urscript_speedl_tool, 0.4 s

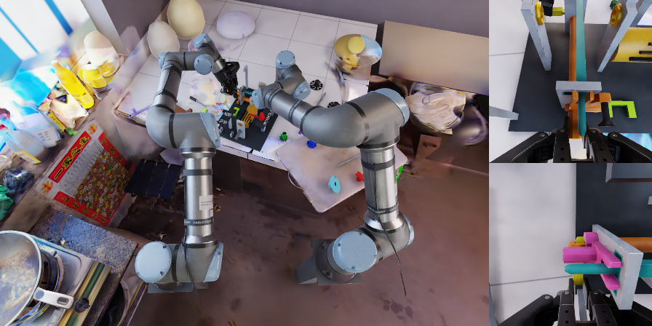R 170 1021 882, 9 98 17, -91 0 43, 16. L -64 1020 928, 44 88 -19, -42 1 -91, 18. Camera 1068, -2 89 47, 100 2 0

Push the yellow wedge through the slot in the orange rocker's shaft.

speedl(in_tool([-0.015, 0.000, 0.005, 0.00, -0.15, 0.00]), a=5) # right
rq_move(206) # right
speedl(in_tool([0.000, 0.000, 0.000, 0.00, 0.00, 0.00]), a=5) # left
rq_move(255) # left
